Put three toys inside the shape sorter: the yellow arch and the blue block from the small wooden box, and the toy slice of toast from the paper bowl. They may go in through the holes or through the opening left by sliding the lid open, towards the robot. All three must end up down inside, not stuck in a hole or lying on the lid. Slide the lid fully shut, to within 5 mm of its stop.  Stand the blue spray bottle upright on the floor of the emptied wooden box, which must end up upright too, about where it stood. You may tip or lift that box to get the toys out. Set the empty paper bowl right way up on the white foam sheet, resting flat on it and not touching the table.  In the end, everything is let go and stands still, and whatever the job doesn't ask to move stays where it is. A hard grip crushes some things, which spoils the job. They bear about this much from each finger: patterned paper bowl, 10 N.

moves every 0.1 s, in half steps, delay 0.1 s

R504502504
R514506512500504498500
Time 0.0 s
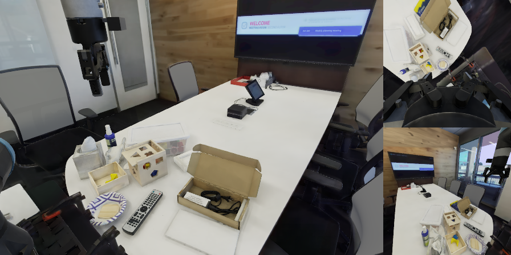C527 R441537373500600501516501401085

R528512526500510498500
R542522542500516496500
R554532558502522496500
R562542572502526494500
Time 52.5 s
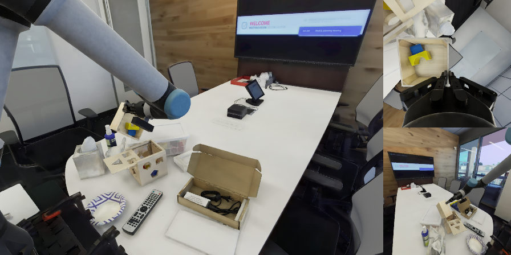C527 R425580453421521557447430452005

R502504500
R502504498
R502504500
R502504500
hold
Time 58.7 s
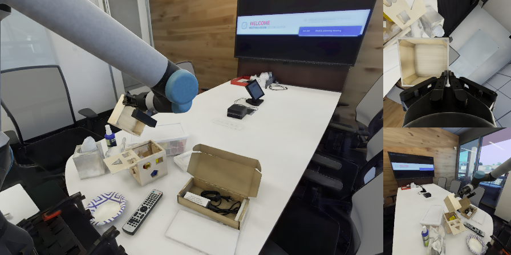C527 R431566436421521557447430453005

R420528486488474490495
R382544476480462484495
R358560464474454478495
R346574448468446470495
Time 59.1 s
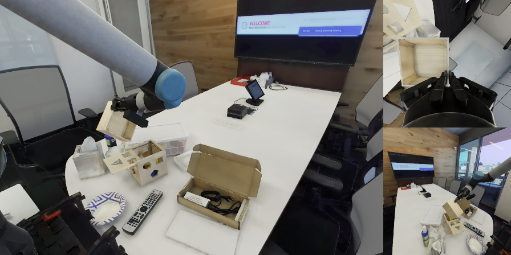C527 R409576430412537531452428449005

R348586434464444460495
R358592424464446448495
R378594422466450438495
R400590424472456432495
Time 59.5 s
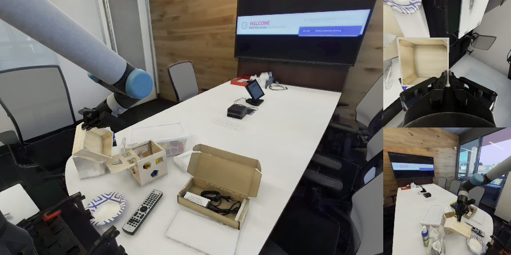C527 R386591418423563495448432448005

R424580432480462426495
R442568442490472424495
R458550458500478424495
R470534470510486430495
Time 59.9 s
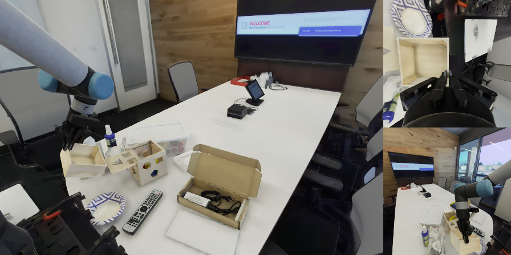C527 R374605407464590476431457441005

R478518482516490438495
R482506490520496448495
R484498496520498458495
R488494498518500470495
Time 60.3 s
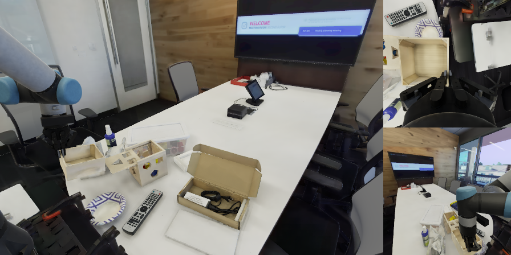C527 R371607405501599488425493435005

R492494498512500482495
R496496500506502492495
hold
hold
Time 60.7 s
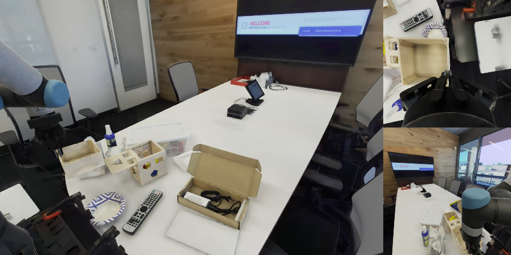C527 R370606404507599491424500435005

hold
hold
R500516504
R498556512
R494604518
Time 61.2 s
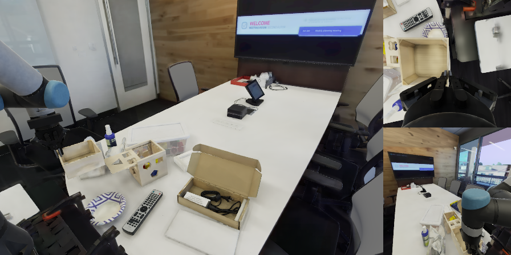C527 R370610405507599492424500435005

R490634514
R490632504
R492594496
R496546494
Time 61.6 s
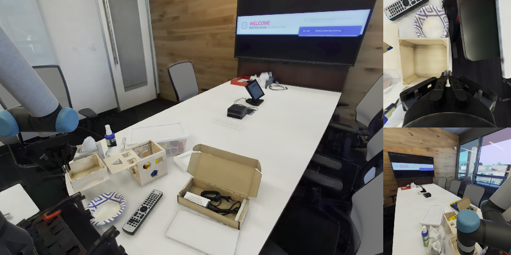C527 R368632407507599492424500435005

R498512496
R498502496
R500502498
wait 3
R506510506
R510518512
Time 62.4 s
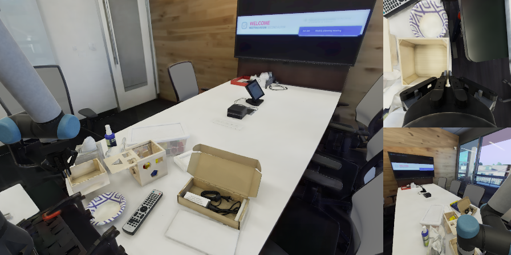C527 R368634407507599492424500435005

R516522518
R516522522
R514516518
R516512518
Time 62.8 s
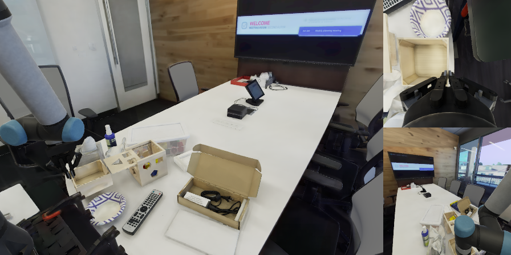C527 R371638410507599491424499435005

R520508520
R524510526
R524510526
R518508522
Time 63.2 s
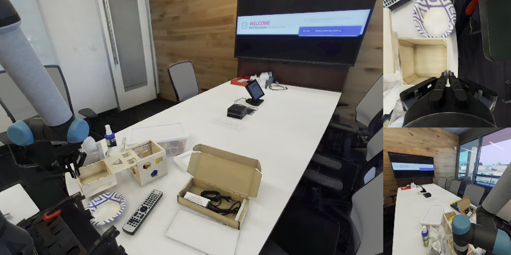C527 R374639413507599491424499435005

R518508522
R520510522
R526512524
R526512526
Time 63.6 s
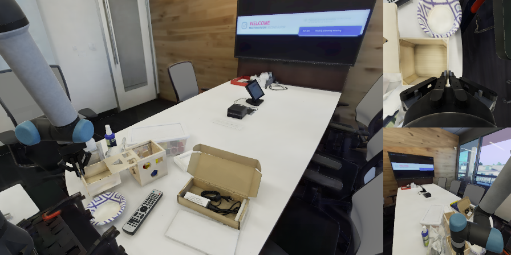C527 R377641416507599491424499435005

R520508522
R518512518
R518516516
R520520516
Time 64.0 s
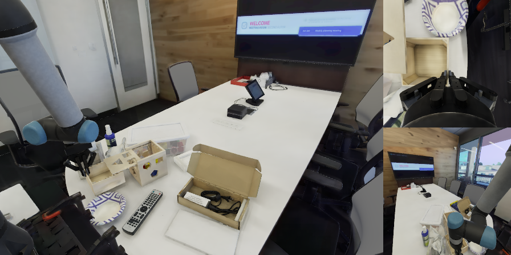C527 R381644420507599491424499435005

R514520512
R510520508
R506518506
R504514506
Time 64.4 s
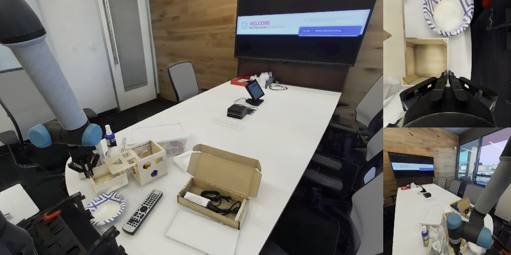C527 R382647421507599491424499435005

R502508504
R502504504
R502502504502500500517
R502502504502500500517
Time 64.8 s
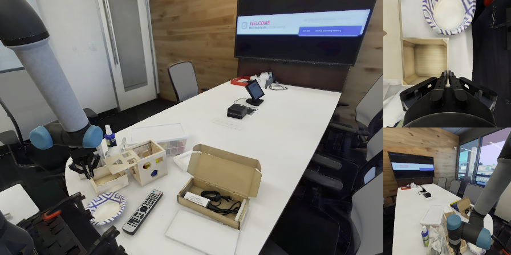C527 R382648421507599492424500435005

R502500502500500500517
R502500500500500500507
hold
hold
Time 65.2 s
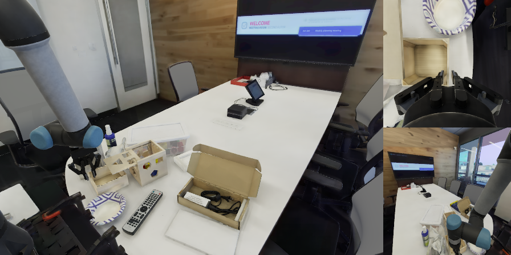C527 R382648421507599492424500435022

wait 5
R500498500
R500496500
R500474500
R500452500
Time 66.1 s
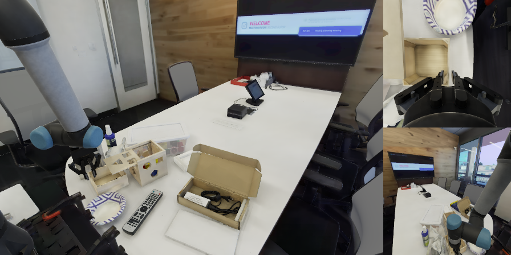C527 R382647421507599492424500435022

R516414500510504508500
R532394500518510514500
R528422500516508512500
R512468502506504504500
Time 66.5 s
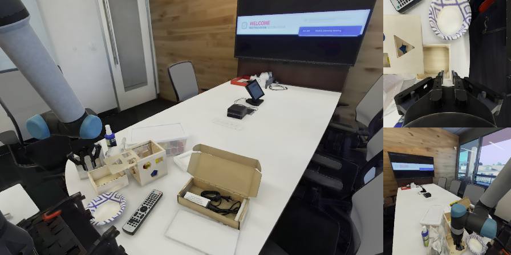C527 R386631421500600500421500439022

hold
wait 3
R512498500
R524498498
R534498498
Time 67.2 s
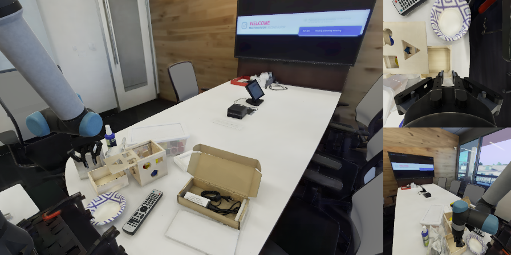C527 R388631421500600499421500438022

R532500498
R534500498
R534500498
R528500498
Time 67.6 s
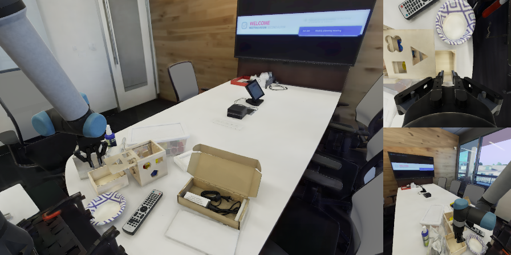C527 R394631421500600499421500438022

R526500504
R528500510
R532500514
R532500514
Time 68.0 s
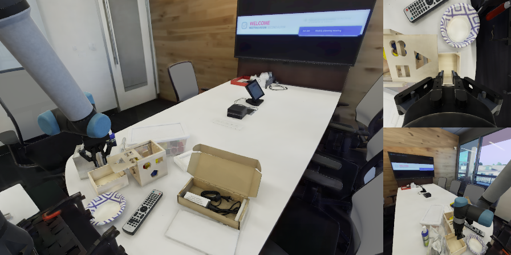C527 R399631422500600499421500438022

R532500514
R532500514
R532500516
R532500516
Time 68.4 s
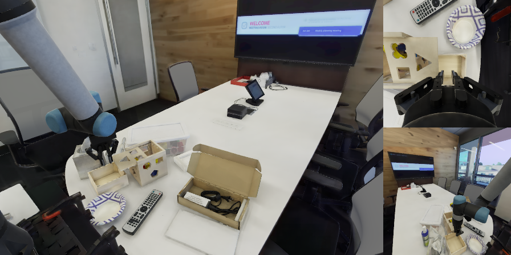C527 R404631425500600500421500438022

R522502512
R522502510
R524502512
R532500516
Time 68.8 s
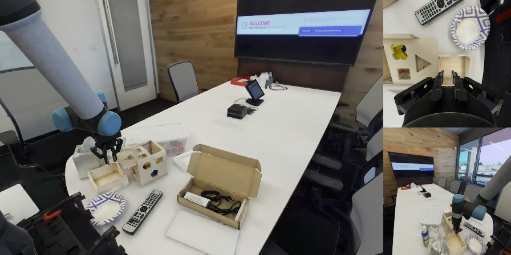C527 R409631427500600499421500438022

R532500516
R532500514
R532502514
R532502514
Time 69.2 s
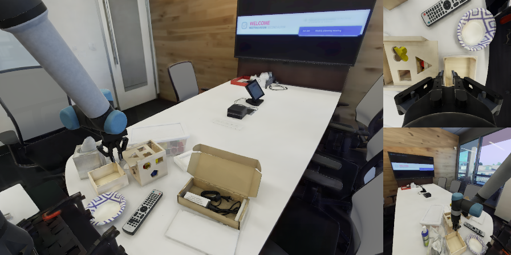C527 R415631430500600500421500438022

R532502516
R524500510
R518502510
R514502508
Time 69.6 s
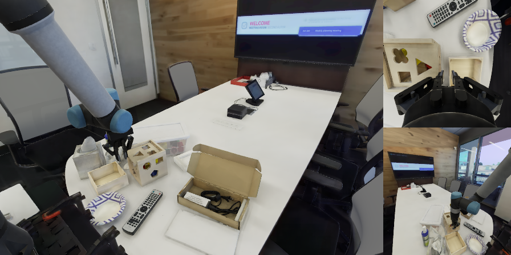C527 R418631431500600499421500438022

R514500510
R510500506
R506500504
R504502502
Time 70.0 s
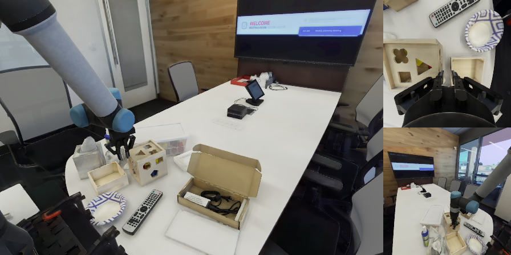C527 R419631432500600499421500438022

R500488498
R496476496
R488438502
R482410510
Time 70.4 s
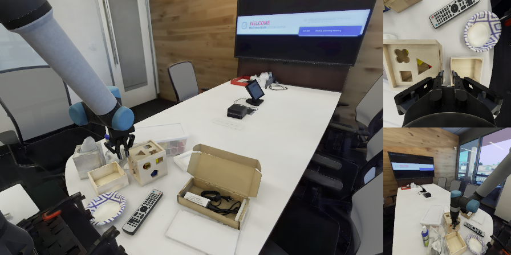C527 R419627432500600499421500439022

R476382522502500500528
R476378530502500500528
R484420524502500500527
R492464512500500500515
